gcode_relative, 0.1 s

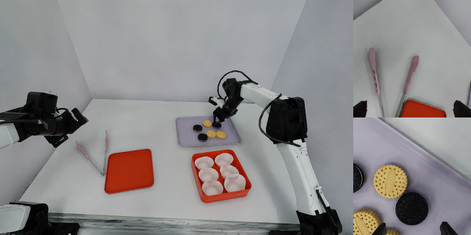R 536 -221 56, 26 22 -94, 64 -77 -1, 60. L 314 389 182, 69 0 -72, 49 -73 47, 96. Camera -167 -9 655, 76 1 -64, 3 -100 1

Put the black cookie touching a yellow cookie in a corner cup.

T1 G91 G1 X0.7 Y0.9 Z-4.7 A0.1 B-0.2 C0.0 S60.2
